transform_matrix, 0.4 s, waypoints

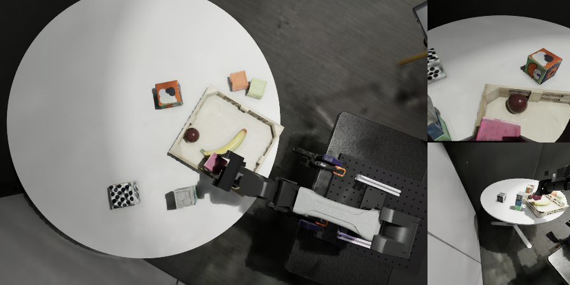R 542 18 147, 89 -6 -45, -6 -100 1, 52. Camera 551 -2 1073, 3 -4 -100, -93 -36 -1
matrix: 0.445 -0.060 0.894 0.542 -0.018 -0.998 -0.059 0.018 0.895 0.010 -0.445 0.147; gripper: 0.052

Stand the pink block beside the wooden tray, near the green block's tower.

matrix: 0.425 0.252 0.869 0.475 0.120 -0.968 0.222 0.137 0.897 0.009 -0.442 0.136; gripper: 0.012
